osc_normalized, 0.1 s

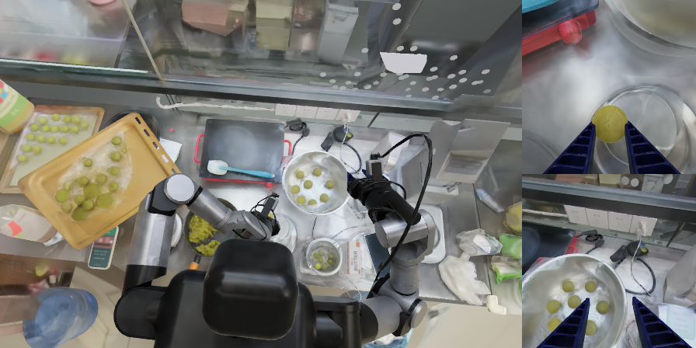R 439 -321 309, 77 22 -60, 27 -96 0, 49. L 318 -54 82, 50 -19 -85, -37 -93 -1, 32. Camera 73 -32 1195, 35 2 -94, 9 -100 2

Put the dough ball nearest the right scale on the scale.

[0.000, 0.000, 0.000, 0.000, 0.000, 0.000, 0.06, -0.046, -0.027, -0.015, 0.000, 0.000, -0.042, 0.42]
